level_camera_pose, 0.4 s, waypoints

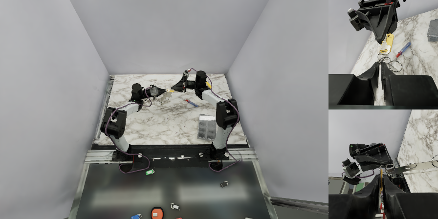R 64 700 575, -98 7 17, 10 98 16, 3. L 3 718 562, 97 -5 25, 25 41 -88, 3. Camera 952, 0 87 50, 100 0 0
R516675394402507517510598516003 L501680390597495525525541412003

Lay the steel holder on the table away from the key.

R516676393402507517510598516000 L501680391596498528527532409000
